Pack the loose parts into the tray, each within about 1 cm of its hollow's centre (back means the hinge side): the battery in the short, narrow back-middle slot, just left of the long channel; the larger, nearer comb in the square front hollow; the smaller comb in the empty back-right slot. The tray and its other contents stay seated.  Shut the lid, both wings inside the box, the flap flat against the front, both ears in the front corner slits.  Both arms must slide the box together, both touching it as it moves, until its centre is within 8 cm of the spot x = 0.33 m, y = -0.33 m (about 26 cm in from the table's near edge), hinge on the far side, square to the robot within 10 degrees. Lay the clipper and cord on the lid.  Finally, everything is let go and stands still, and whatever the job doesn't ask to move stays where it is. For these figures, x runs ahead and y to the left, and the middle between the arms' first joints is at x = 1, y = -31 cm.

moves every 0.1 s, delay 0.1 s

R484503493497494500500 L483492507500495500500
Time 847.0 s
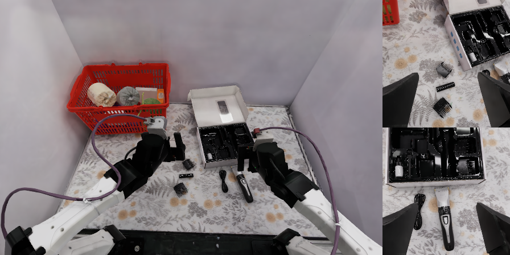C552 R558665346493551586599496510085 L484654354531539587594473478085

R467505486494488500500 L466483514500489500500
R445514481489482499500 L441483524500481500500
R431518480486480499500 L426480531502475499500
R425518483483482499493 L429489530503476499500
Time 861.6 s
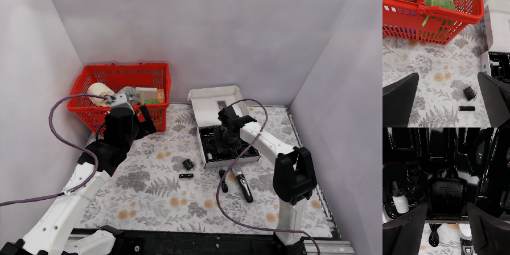C552 R541696371494593536599500516058 L454639366499539592595473512085

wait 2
R499486502504500502500
R498474503507500503500
R488469492506490503500
R478465482505481503500
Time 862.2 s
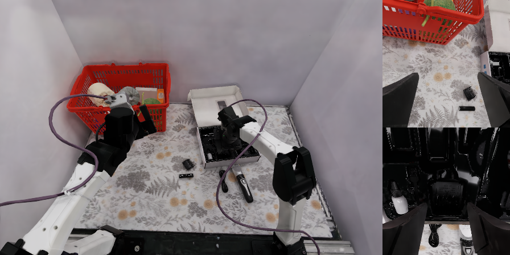C552 R541696371494593536599500517059 L454639366499539592595473512085

R459464470504465503489
R446467461502453504489
R439474458502443504482
R437479458503438505489
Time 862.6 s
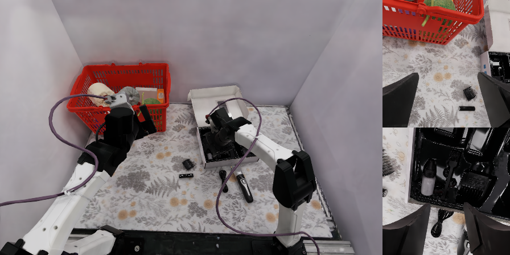C552 R527691362479593531585501552046 L454639366499539592595473512085

R438487460504436507487
R437494462505435508493
R439508465505438509495
R441522468505441510500
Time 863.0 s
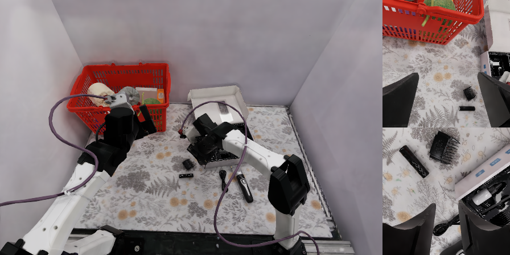C552 R509689350460590515540502592033 L454639366499539592595473512085

R454535476505451510500
R466540485505461510500
R481528492503475509500
R488516496502485507500
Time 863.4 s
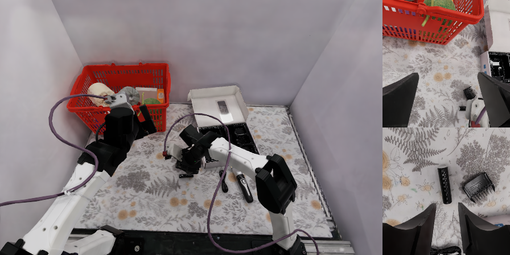C552 R498701344452588499499501600032 L454639366499539592595473512085

R492504499501492506500
R495500498500495504500
R498501497499497503500
R499502496499497502500
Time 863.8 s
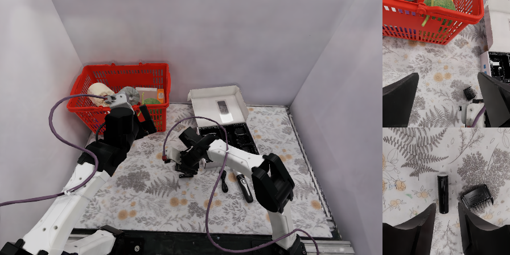C552 R496702345450586498494498600032 L454639366499539592595473512085

R500502496498498502500
R500501496
R500499498
hold
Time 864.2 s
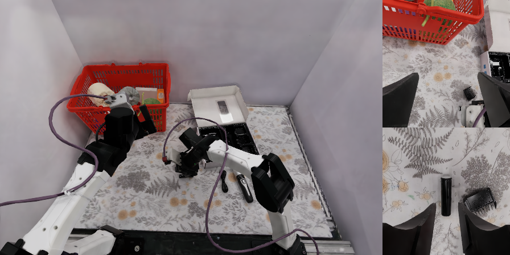C552 R496702344448586496491500600032 L454639366499539592595473512085

hold
hold
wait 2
R502507500
R503514500
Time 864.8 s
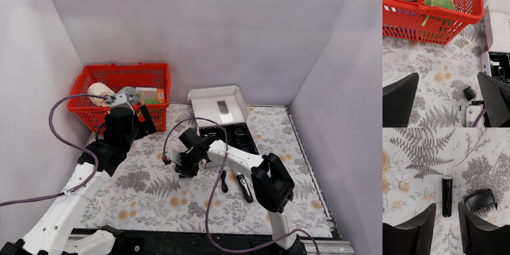C552 R496703343448585495491500600032 L454639366499539592595473512085

R504519500
R501519502
R499515504
R498513505
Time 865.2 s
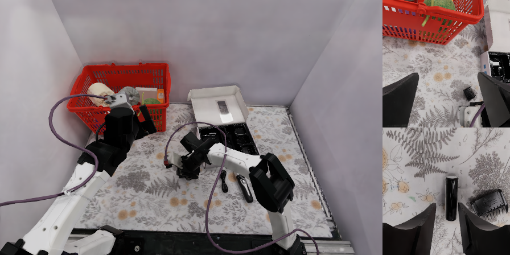C552 R497708342449586495491501600032 L454639366499539592595473512085

R498511505
R499510504
R500509503
R501509502
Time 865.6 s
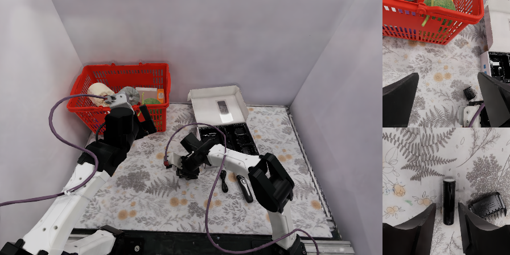C552 R497709343447585496491499600032 L454639366499539592595473512085

R502508502
R502508501
R502507501
R502505501
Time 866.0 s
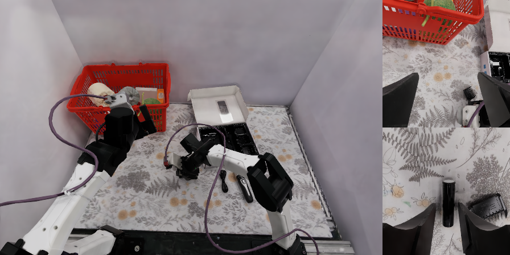C552 R497710343448585496491500600032 L454639366499539592595473512085

R501501502
hold
hold
hold
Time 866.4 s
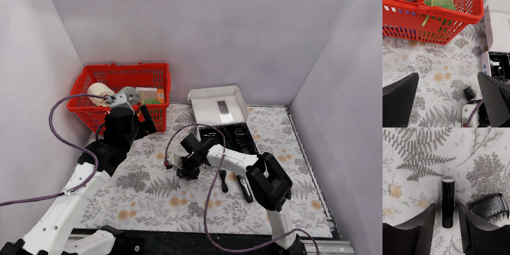C552 R497711343448585496491500600032 L454639366499539592595473512085

hold
R500499500500500499468
R500499500500500499468
R500499500500500499481
R500499500500500499484
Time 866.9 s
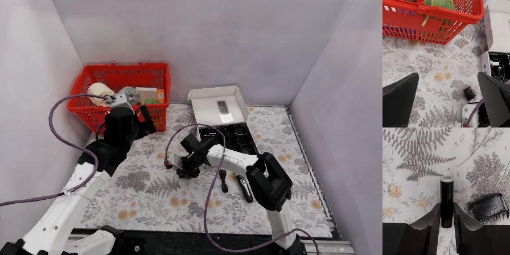C552 R497711343448585496491500600018 L454639366499539592595473512085

R500499500500500499484
R500499500500500499484
R500489500
R500479500
R503461504501506499490
R505446508502511499490
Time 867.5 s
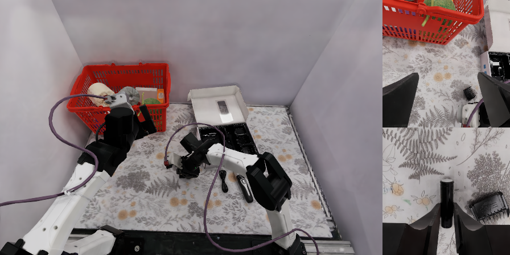C552 R497708343450586494491502600018 L454639366499539592595473512085

R518435523502523498490
R531425536502533498490
R546428552503545498490
R556435559503552498490
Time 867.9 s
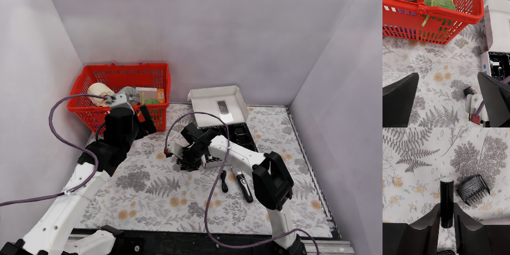C552 R502695353452588505514502599018 L454639366499539592595473512085

R560451560502556499490
R560463560502558500490
R558474562504559502490
R557482565505559503490
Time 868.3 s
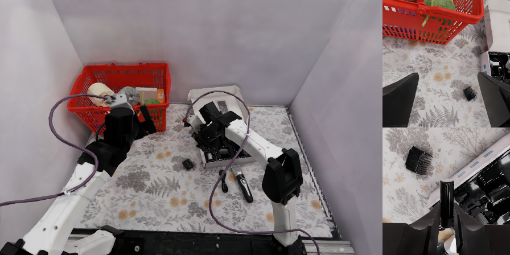C552 R520685371463588529562500579018 L454639366499539592595473512085

R555496567506557503490
R554507570506554504490
R545519562507546504490
R537524555509539504490
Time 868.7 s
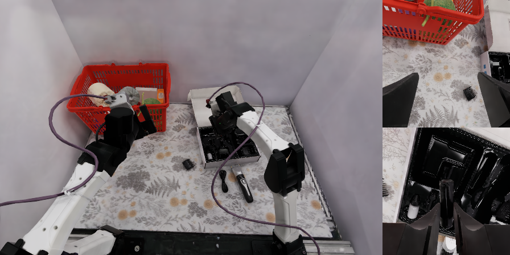C552 R537688389482588543592500539018 L454639366499539592595473512085

R520512539510527504490
R508501526510517503490
R501495515508510502490
R500494510506506501490
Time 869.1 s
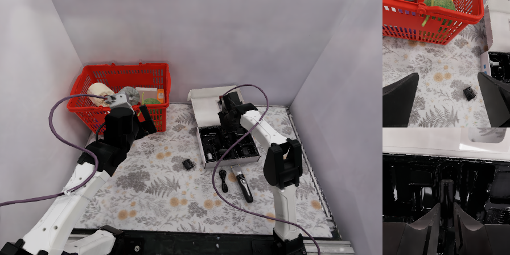C552 R543692397489586550598501521018 L454639366499539592595473512085

R500495508505505500490
R500496507505505500490
R500496506504504500490
R500497504503502500490
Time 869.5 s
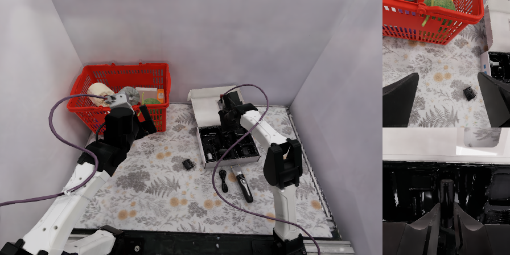C552 R543693398491585552599501517018 L454639366499539592595473512085

R499495502
R498495501
R499496499
R499496498
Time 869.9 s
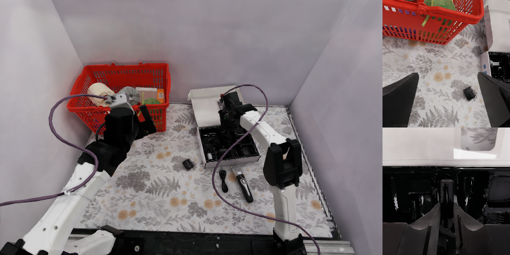C552 R543692399491584553599500516018 L454639366499539592595473512085

R500497499
R500496499
R500496499
R500496499
R500496499
R500496500
R500495500
R500495500
R500496500
R500495500
R500496500
R500497500
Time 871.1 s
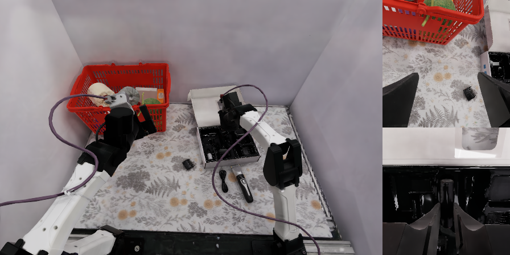C552 R543692399491584554599500516018 L454639366499539592595473512085

R500498500
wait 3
R500504499
R499508498498500500490
R499511498497500499490
R500514498497500499490
R500515498496500499490
R500516498496500499490
R499516498496500499490
R499516499497500499490
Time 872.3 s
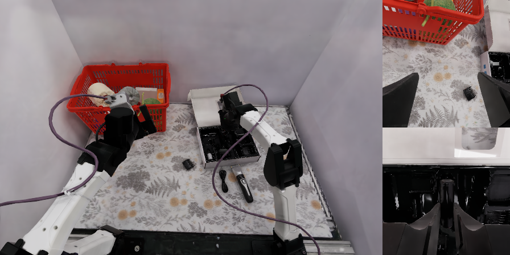C552 R543692399491584553599500516018 L454639366499539592595473512085

R499516499497500499514
R499516499497500499512
R499516499497500499511
R499516499497500499500
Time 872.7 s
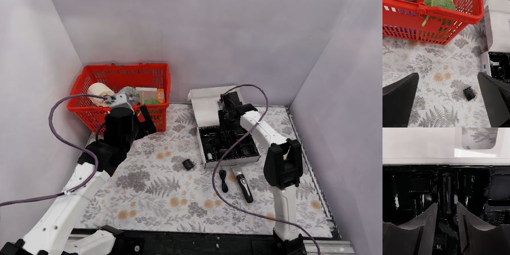C552 R543692399491584553599500516029 L454639366499539592595473512085

R499515499497500499500
R499515499497500499500
R499503500499500500500
R499489500502500501500
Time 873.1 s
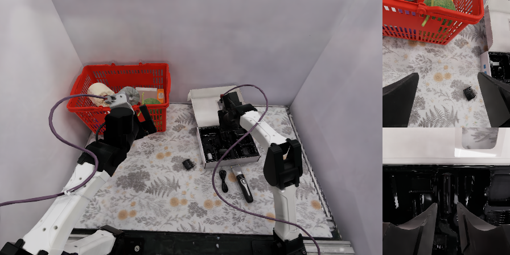C552 R543693399491585552599500516029 L454639366499539592595473512085

R496479492502494499500
R494473484500487497500
R483469471498476495507
R475465462497466493507
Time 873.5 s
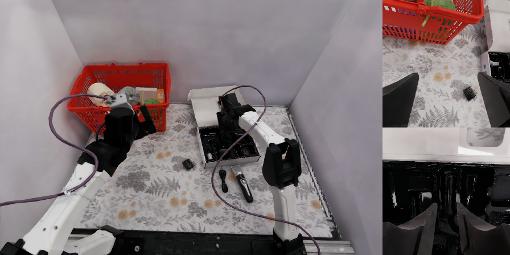C552 R541695396491587549597497524031 L454639366499539592595473512085

R465462458497457493516
R460460458497450493511
R459464459497445493519
R461472458496441493512
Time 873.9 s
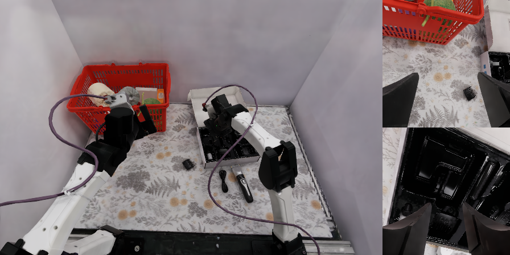C552 R529689384479590537578493563049 L454639366499539592595473512085

R462485457494439494519
R463498456492437494512
R463511456491438495512
R463517455490438496505
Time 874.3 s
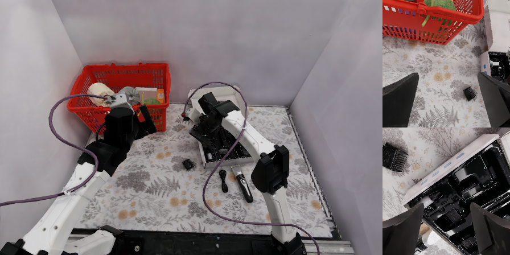C552 R516685375467592519530491595069 L454639366499539592595473512085

R464518455491441499500
R463517457492443502500
R468523460492449504500
R470527464493454506500
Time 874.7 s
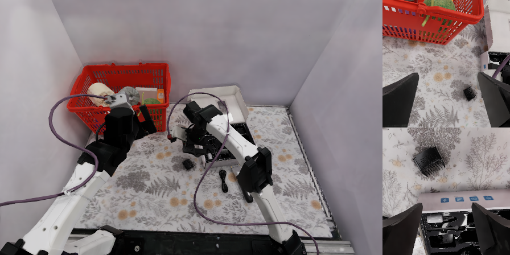C552 R504692365465594495476496597072 L454639366499539592595473512085

R480530472493463506500
R487531480493471507500
R495523485494481505500
R498516490494489503500
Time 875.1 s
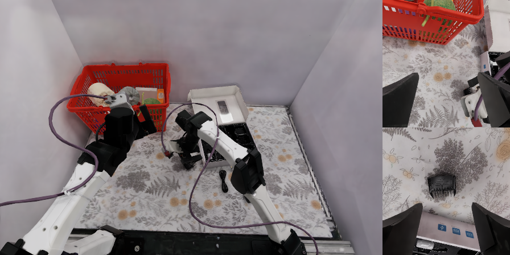C552 R499700360465592481447498585072 L454639366499539592595473512085

R499507493496494503500
R499502494496497503500
R499500495496498503500
R500500494496499502500
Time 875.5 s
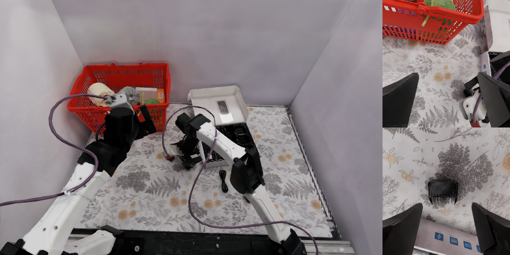C552 R498702359465591479443497582072 L454639366499539592595473512085

R501500494496499501500
R502500494497500500500
R502500496
R503501496
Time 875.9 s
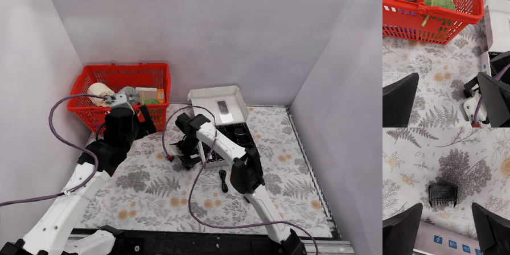C552 R497702358463590476442498582072 L454639366499539592595473512085

R502499498
R502499498
R502499499
hold
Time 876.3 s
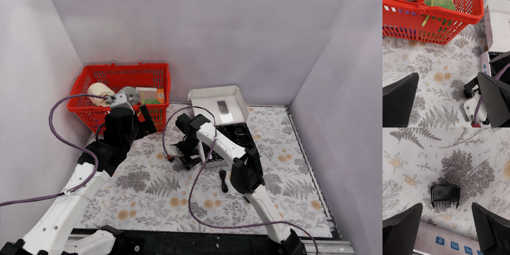C552 R498702358464590476442499582072 L454639366499539592595473512085

hold
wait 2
R501507502500501500500
R503514503500503500500
R503520503500503500500
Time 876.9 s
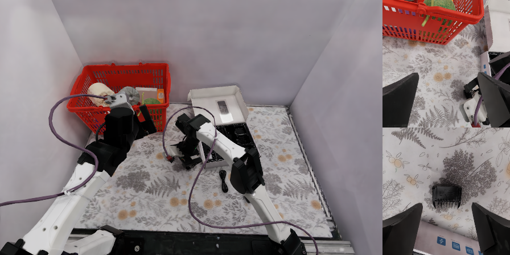C552 R499704357465590474442502582072 L454639366499539592595473512085

R500518506502504501500
R496507511505503504500
R494501513506503504500
R495500512505503504500
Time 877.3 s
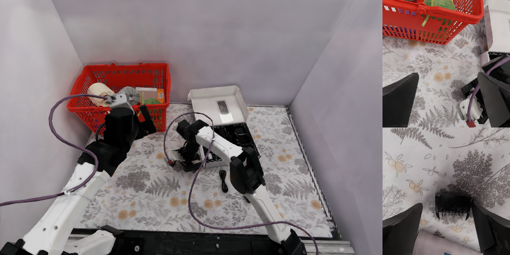C552 R500710355467590472443505582072 L454639366499539592595473512085

R495500511504503503500
R497500510504502502500
R498500509503502502500
R499500508503502502500
